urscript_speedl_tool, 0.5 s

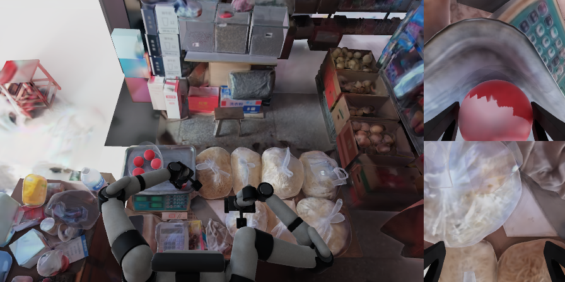R 144 1170 428, 2 100 2, -100 2 0, 89. L -135 1210 582, -14 99 0, -58 -8 -81, 63. Camera 1345, 1 82 57, 100 -2 0

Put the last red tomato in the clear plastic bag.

speedl(in_tool([0.000, 0.000, 0.000, 0.00, 0.00, 0.00]), a=5) # right
rq_move(2) # right
speedl(in_tool([0.000, 0.000, 0.002, 0.00, -0.01, 0.00]), a=5) # left
rq_move(102) # left
